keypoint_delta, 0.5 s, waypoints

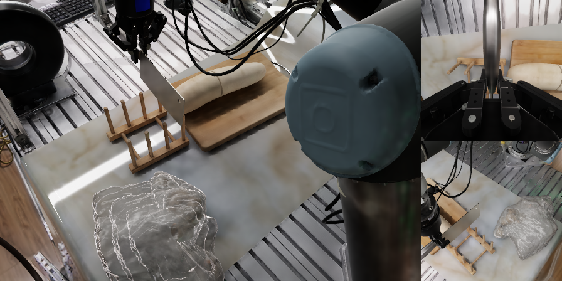R -145 520 628, -6 100 -2, 82 6 57, 17. Camera 709, 2 80 60, 100 -3 0

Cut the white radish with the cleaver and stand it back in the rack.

R506521503505500504477500485
